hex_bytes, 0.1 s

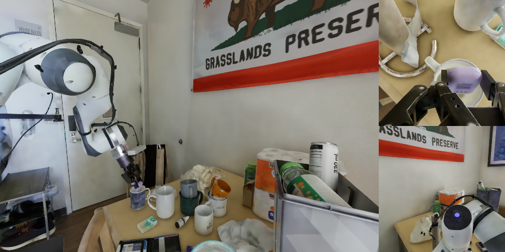R -258 397 746, 48 87 -8, -12 -3 -99, 45. Camera 517, 0 12 99, 100 -1 0

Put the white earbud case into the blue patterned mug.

7EF80E81E800800800F0E
